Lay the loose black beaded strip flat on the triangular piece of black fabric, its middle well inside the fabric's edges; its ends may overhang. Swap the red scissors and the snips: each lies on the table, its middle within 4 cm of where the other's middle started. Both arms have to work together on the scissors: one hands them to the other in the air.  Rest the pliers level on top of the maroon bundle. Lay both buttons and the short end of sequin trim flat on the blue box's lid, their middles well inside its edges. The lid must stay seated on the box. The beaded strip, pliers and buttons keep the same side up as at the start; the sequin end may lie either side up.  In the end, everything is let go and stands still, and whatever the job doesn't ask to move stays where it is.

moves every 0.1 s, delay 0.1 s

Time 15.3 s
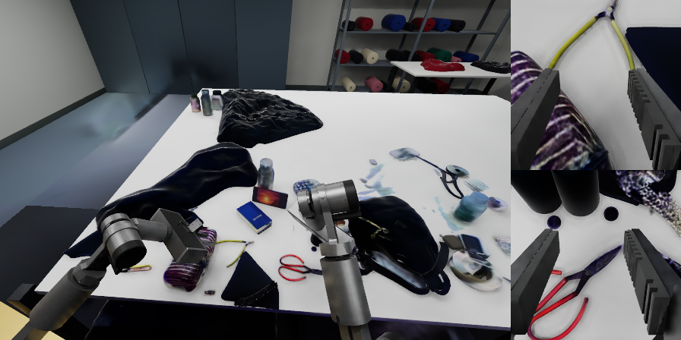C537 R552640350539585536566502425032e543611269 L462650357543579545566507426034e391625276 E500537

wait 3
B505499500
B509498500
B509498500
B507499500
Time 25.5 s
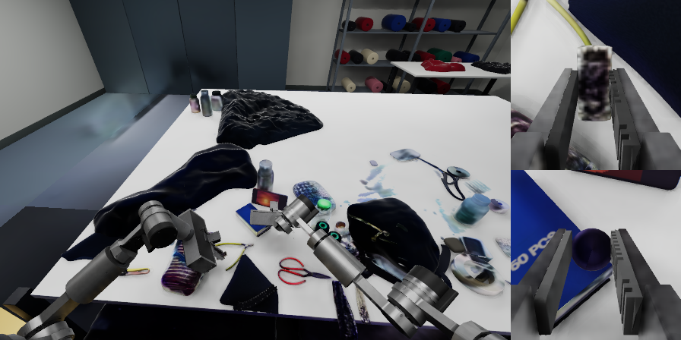C537 R510673398490567574599507508019e568615290 L473667350538590522538507408015e402625284 E500537

R483510510508484498504e512500505
R489508509508487498500e511500505
R493507508507490498490e508499504
R496505506505492499490e506499503
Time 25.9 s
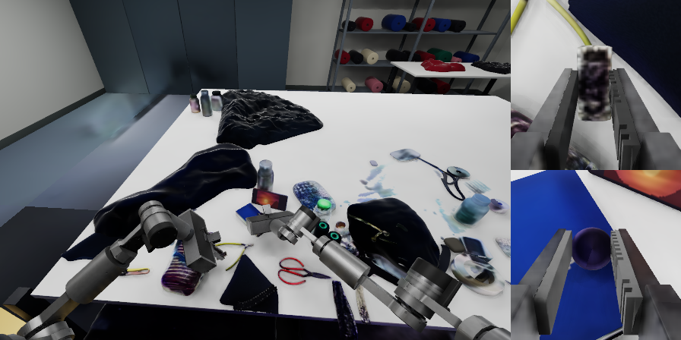C537 R505677402475558578595501530019e573615293 L473667350538590522538507408015e402625284 E500537

R498502503503496500504e504499502
Re501499501
R500499501500499500490
hold
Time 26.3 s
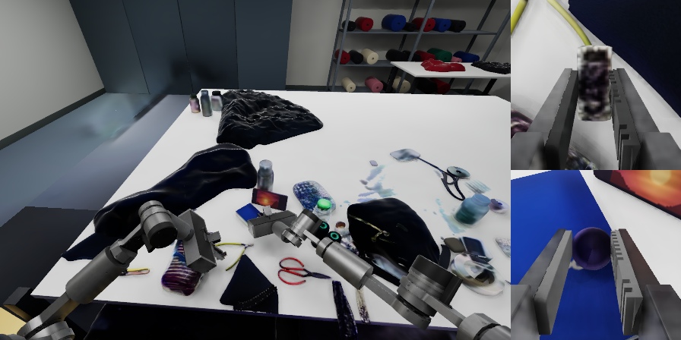C537 R504678402473557578595501532019e574614293 L473667350538590522538507408015e402625284 E500537

R500499500500500500504
hold
R500500500500500500490
hold
